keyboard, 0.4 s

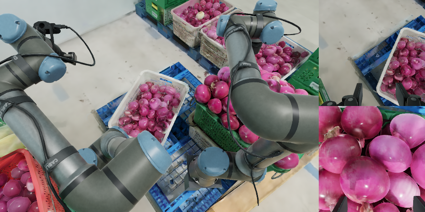R 417 724 628, 4 99 -16, 64 10 76, 88. L -395 586 554, 0 89 46, 100 -1 2, 50. Camera 1496, -1 87 50, 100 1 0

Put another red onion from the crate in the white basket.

R> d44 r18 s24 k1 q4 j2 L> x1
